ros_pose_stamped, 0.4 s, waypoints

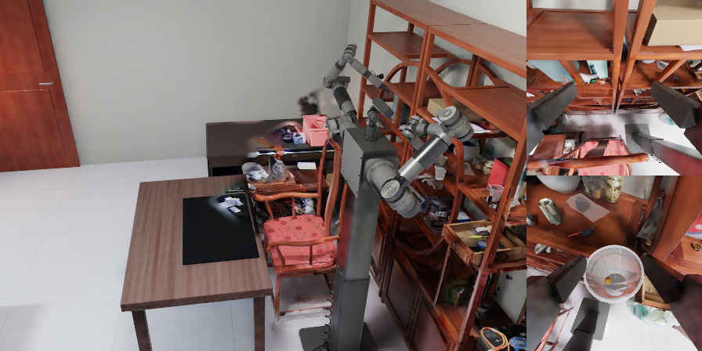R 377 -45 324, 74 8 -67, 25 -95 16, 58. L 259 489 551, 78 -4 -62, -2 -100 3, 80. Camera -816 -1905 1428, 13 86 -50, 99 -15 0
right_pose: {position: {x: 0.3768, y: -0.0447, z: 0.3244}, orientation: {x: 0.900, y: 0.150, z: 0.408, w: 0.023}}
right_gripper: {position: 0.0575}
left_pose: {position: {x: 0.2587, y: 0.4886, z: 0.5514}, orientation: {x: 0.900, y: -0.005, z: 0.435, w: 0.019}}
left_gripper: {position: 0.0799}

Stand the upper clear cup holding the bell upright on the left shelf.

right_pose: {position: {x: 0.4470, y: -0.0009, z: 0.3229}, orientation: {x: 0.893, y: 0.035, z: 0.449, w: 0.018}}
right_gripper: {position: 0.0568}
left_pose: {position: {x: 0.2586, y: 0.4885, z: 0.5514}, orientation: {x: 0.900, y: -0.004, z: 0.435, w: 0.019}}
